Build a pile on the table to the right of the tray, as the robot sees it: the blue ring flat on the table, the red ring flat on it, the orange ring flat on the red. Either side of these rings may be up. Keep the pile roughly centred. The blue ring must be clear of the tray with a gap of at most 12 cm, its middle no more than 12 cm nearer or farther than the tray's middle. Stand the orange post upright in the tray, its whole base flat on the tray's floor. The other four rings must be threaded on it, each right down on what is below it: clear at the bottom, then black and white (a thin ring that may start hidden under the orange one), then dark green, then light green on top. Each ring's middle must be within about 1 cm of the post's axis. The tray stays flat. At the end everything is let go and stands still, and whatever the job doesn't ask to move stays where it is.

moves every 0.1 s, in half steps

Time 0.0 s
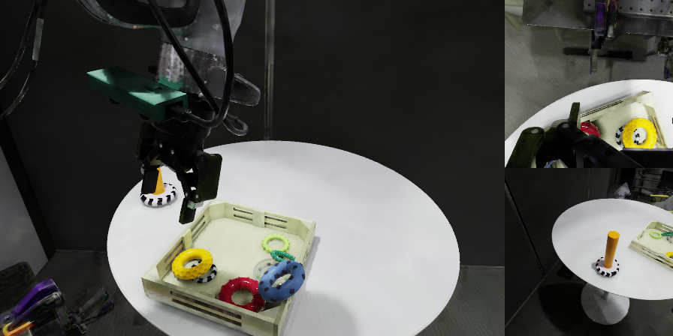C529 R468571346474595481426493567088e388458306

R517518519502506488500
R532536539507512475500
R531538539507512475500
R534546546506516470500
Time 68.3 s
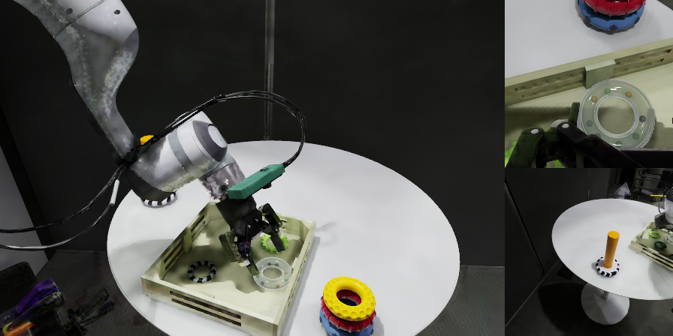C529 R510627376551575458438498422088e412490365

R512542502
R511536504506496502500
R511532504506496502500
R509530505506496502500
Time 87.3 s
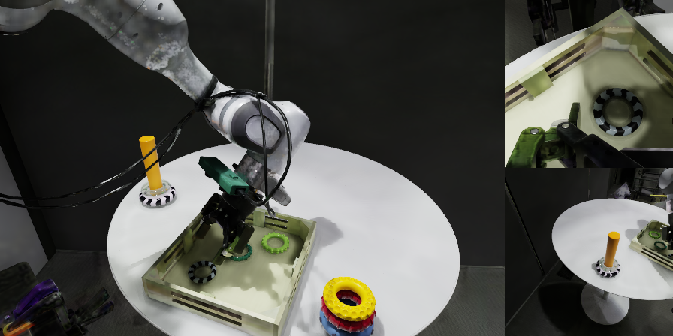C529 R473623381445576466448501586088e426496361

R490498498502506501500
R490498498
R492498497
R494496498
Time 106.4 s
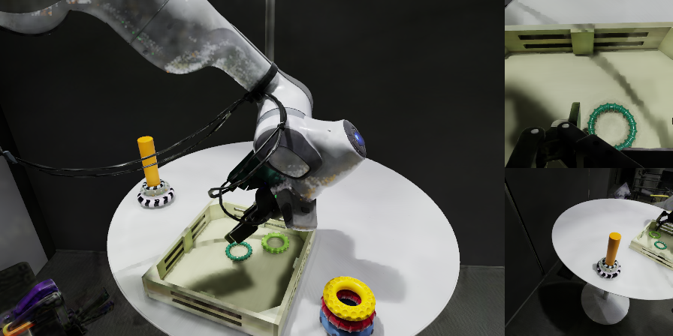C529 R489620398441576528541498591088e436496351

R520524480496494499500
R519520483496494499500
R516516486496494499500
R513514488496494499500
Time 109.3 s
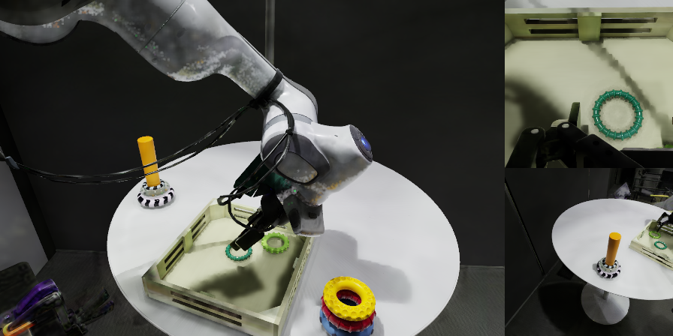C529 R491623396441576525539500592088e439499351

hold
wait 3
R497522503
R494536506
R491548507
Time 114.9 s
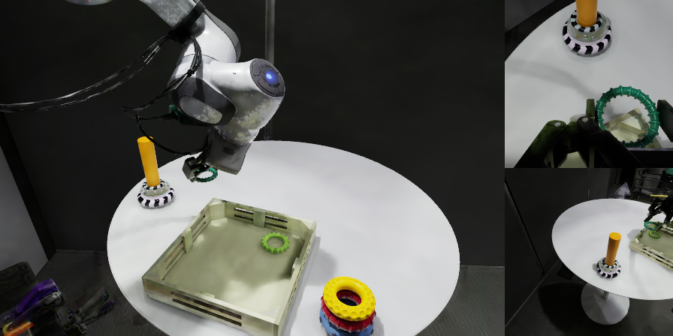C529 R467597425459576550575498566062e413473343

R389412560499544502490
R392418552499538502490
R402426541499536502490
R427444520499526504490
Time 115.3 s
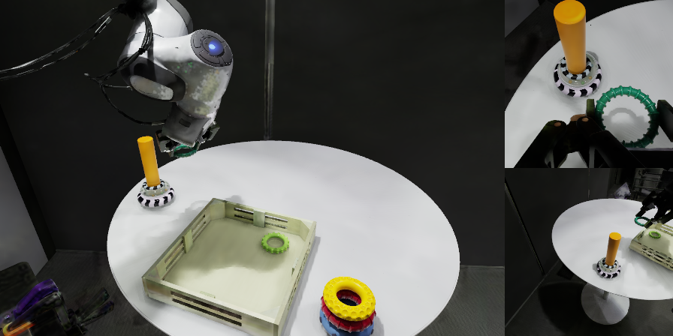C529 R454587436469577556586498551062e403466337

R431450520499526504490
R431452526499528502490
R424450538499530502490
R430456528499522502490
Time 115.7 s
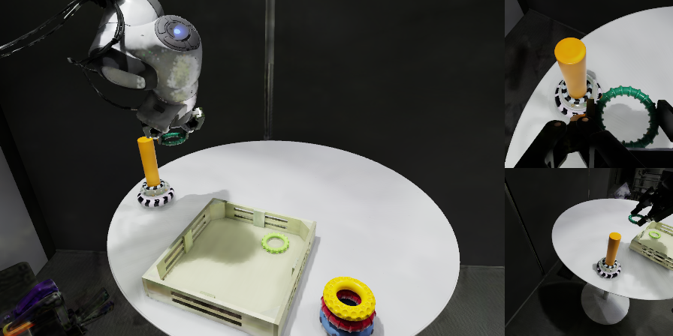C529 R447582442476577559592498540062e398464334

R427460531499524502490
R429466532501526503490
R428470535501528503490
R432474529499522502490
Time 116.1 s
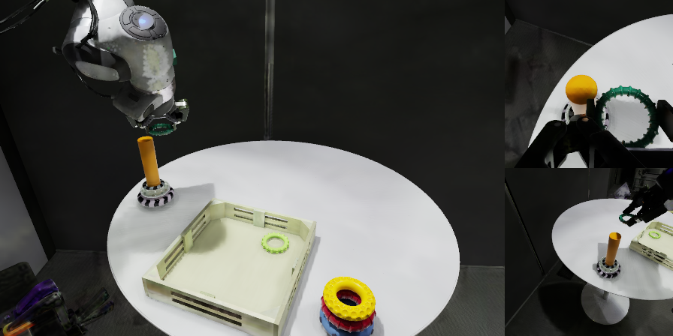C529 R438579450482577562596498529062e394463334

R441486523499520502490
R454494515501520503490
R462502512501518503490
R468506507499516502490
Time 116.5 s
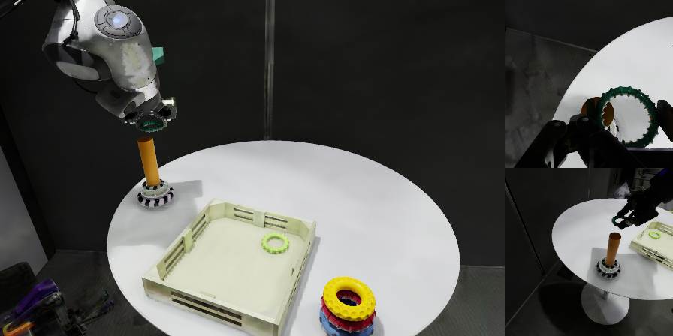C529 R433579454487576564598498521062e392464335

R472508507498512499490
R476506508500512500490
R477504511500510500490
R478500513500510500490
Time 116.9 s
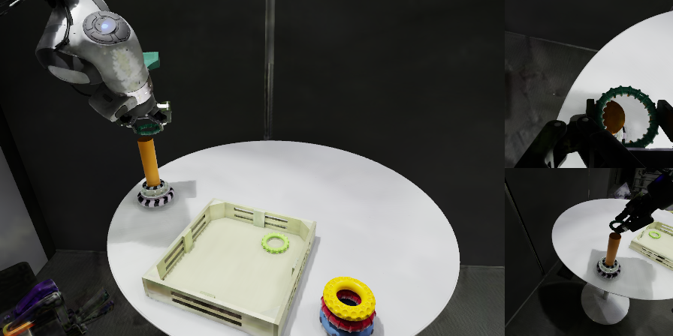C529 R430582454490577564599499516062e391464337

R480500514500508500490
R482496515502508501490
R485494512502506501490
R490490511
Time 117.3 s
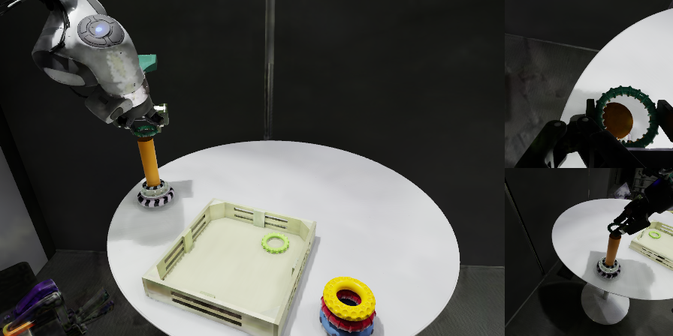C529 R428583455492577564599499514062e391465338

R493488508
R493486508
R493486508
R491488507
R492488505
R493492502
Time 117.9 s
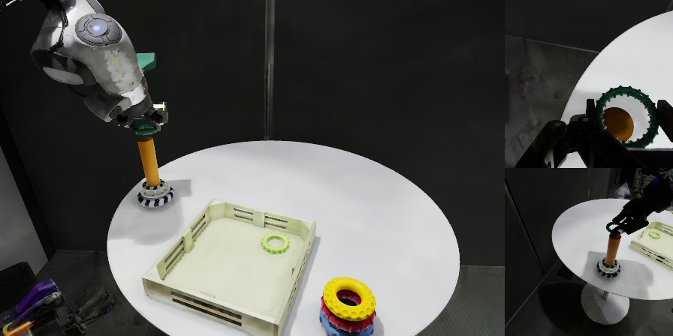C529 R428582457493576564599498513062e390465338

R496494501
R499494497
R499496497
R499496497
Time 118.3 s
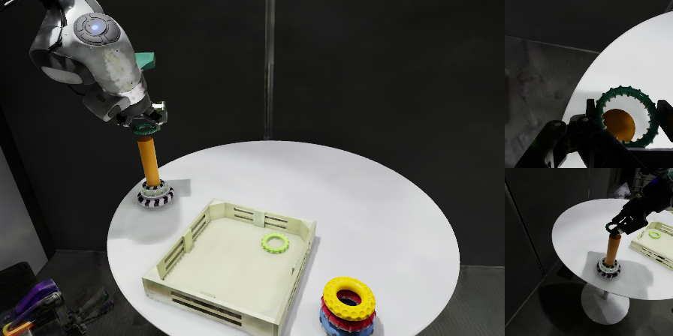C529 R428582457493576564599499513062e390465338

R499496497
R499496497
R499498496
R499500496
R499502496
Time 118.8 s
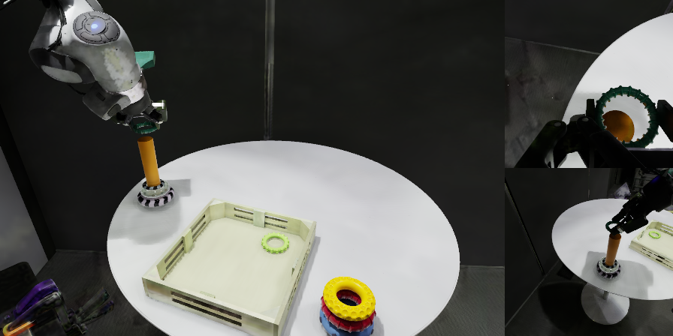C529 R428581457493576564599499513062e390465338

R499502496
R499502496
R499502496
R499502496
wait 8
R497506497
R495512492
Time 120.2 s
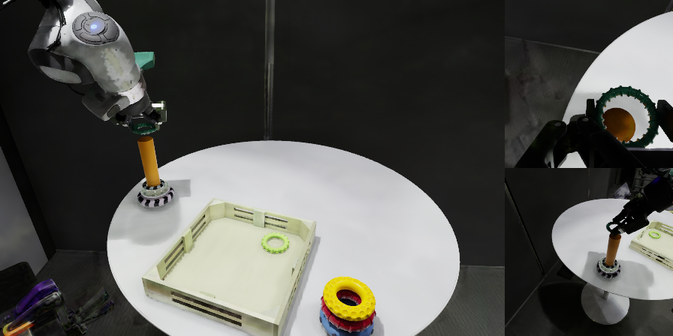C529 R427582456493576564599499512062e390464338

R495520492
R495526496
R496530501
R499532504
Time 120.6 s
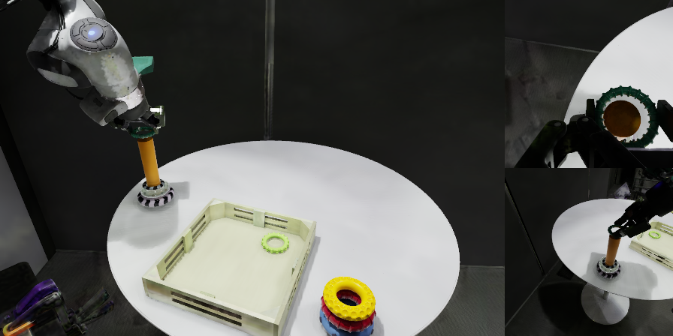C529 R427584454493576564599500511062e390465338

R500538506
R501544509
R502566511
R503586514
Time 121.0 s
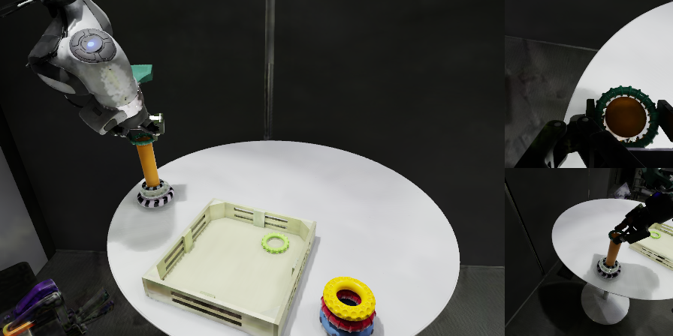C529 R426589453493576564599500511062e391466341

R506588517
R510600521
R510600525
R511592528
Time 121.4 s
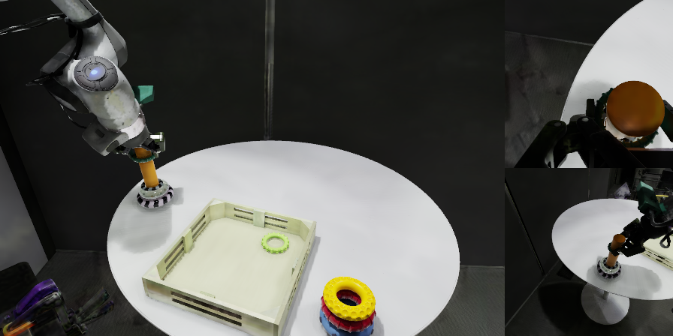C529 R425601452493577564599500511062e392470348

R513586528
R514576526
R515566524
R513556524
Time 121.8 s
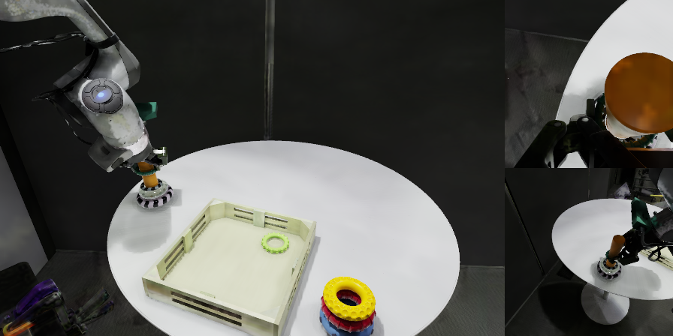C529 R425611453492577564599500512062e394474355

R513548522
R511540521
R511536521
R510534519
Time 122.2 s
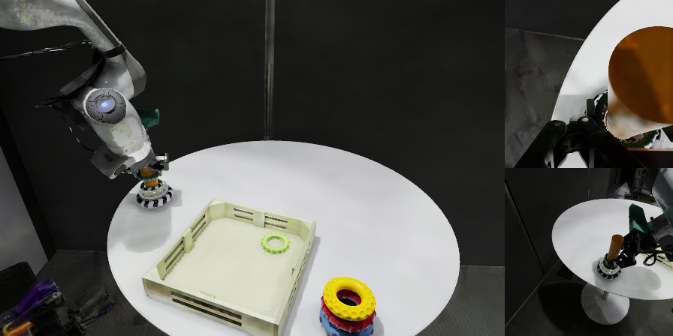C529 R426615453492577564599500512062e395477358

R508534518
R508532518
R508530518501498496516
R508526518501498496516
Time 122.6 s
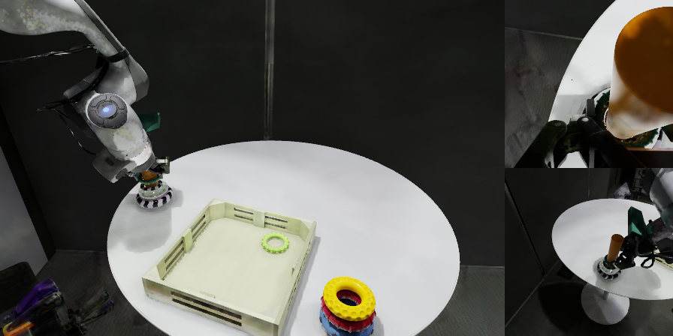C529 R426617453493577564599500511065e395478359

R507522515501496496516
R507520515501496496511
R507516515
R506516517
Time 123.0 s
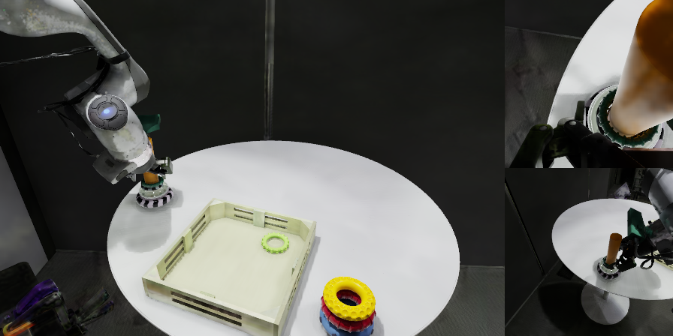C529 R426618453492577564599500512079e396479360

R506514517
R507514515
R505512510
R502508505
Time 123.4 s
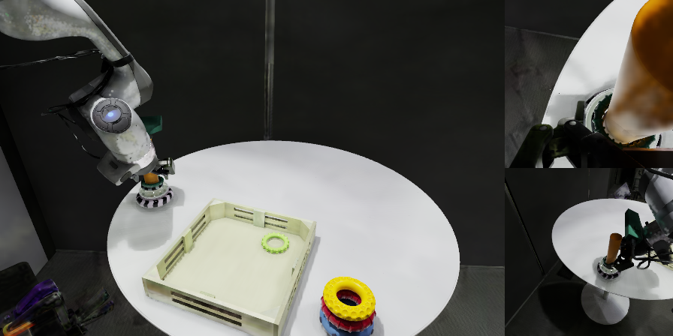C529 R427620455493576564599499513079e396480361

hold
hold
R498494499
R499494497
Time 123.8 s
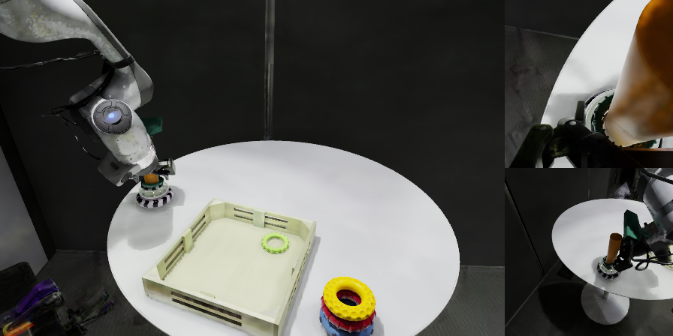C529 R427621456493576564599498513079e396481362

R499496497
R499496496
R499496497
R499496497
R499496497
R499496497
R499496497
R499496497
R499496497
R498498495
R498498495
R498500495
R498500495
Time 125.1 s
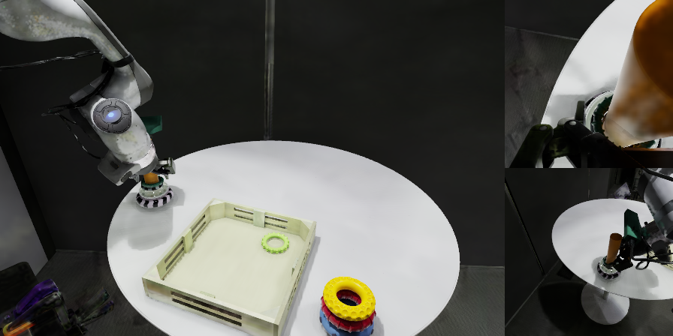C529 R427620456493576564599498513079e396481362

R499500496
hold
hold
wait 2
R504466472
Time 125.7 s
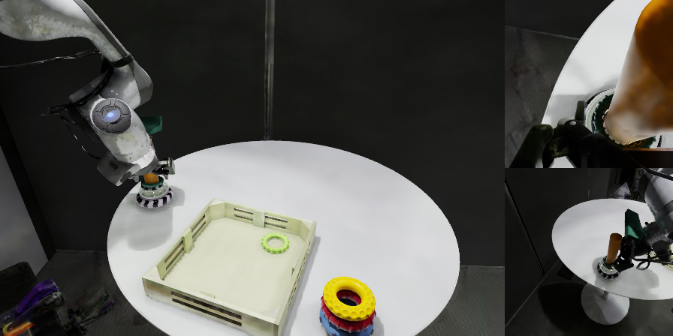C529 R427620455493576564599498513079e396480361

R506432443
R527422425500510500509
R545424418500518500509
R551438423500520500506
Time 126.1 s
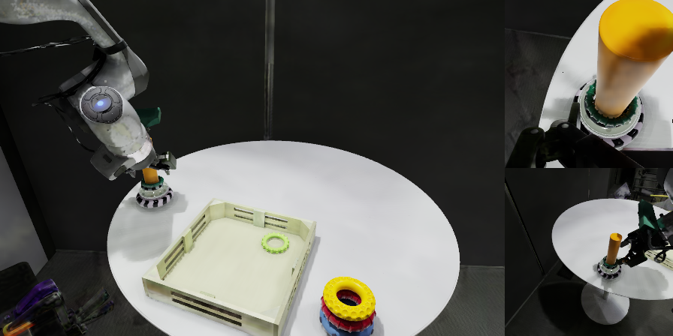C529 R431611447497576564600498508088e395473353

R563464431499522502500
R572484441501524503500
R581498446501526503500
R588506451499528502500
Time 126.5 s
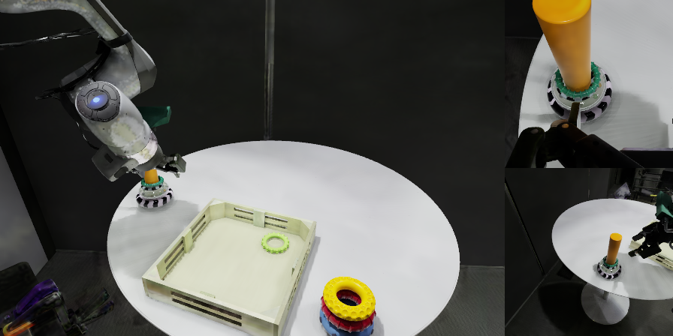C529 R441608437504577564600499495088e396470347

R591508454500526500500
R590510458500526500500
R592512459501524498500
R593516459501524498500
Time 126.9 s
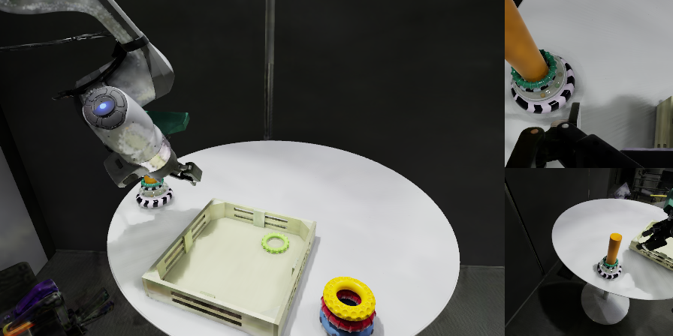C529 R454608430512576563598500481088e399470346

R595518460499524497500
R599522462499524497500
R600524464499524497500
R603524469499524497500
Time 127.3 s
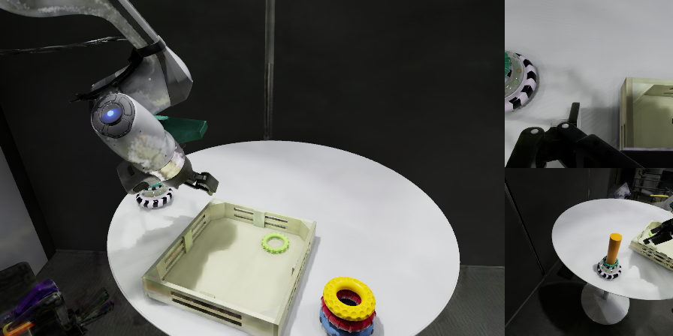C529 R466609422520577561595501468088e402470346

R606526471499524497500
R608526471499524497500
R608526471499526497500
R610528472499526497500
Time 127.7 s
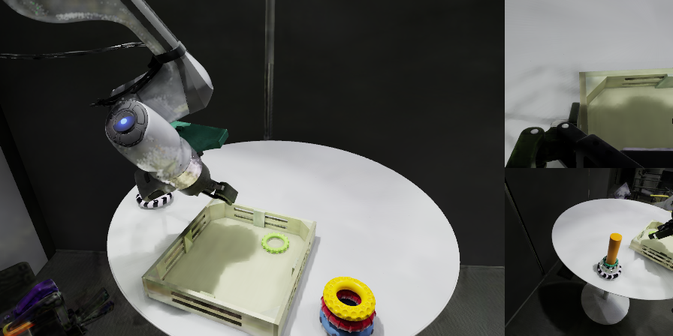C529 R479611415528576558590500457088e406472347

R610528472499528497500
R608530471498528499500
R608532471498528499500
R608534471498528499500
